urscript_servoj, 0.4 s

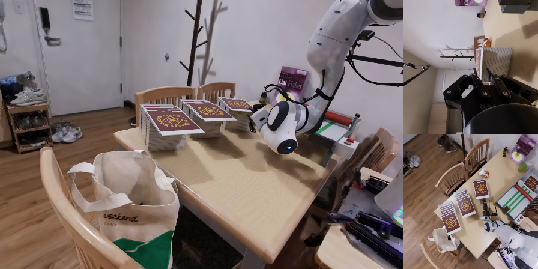R joints 11 35 0 -133 -131 98 83, 618 -77 137, 80 -60 -1, -1 0 -100, 31. Camera 152 821 439, 58 -70 -42, -71 -68 15
servoj([0.1947, 0.6195, -0.0051, -2.3289, -2.2949, 1.7126, 1.4484])
rq_move(164)

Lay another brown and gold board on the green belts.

servoj([0.1940, 0.6587, -0.0128, -2.2937, -2.3290, 1.7090, 1.4583])
